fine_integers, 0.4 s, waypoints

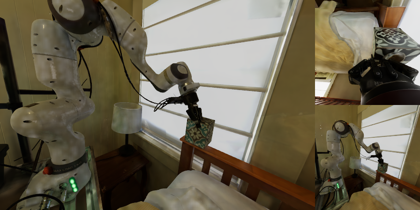R 520 -270 258, 1 -51 -86, 99 15 -7, 19. Camera 57 -511 450, 60 77 -22, 80 -60 8
52036,-26984,25792,17577,20915,-5598,1923

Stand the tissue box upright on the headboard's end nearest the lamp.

53975,-26857,25813,17421,20997,-5139,38
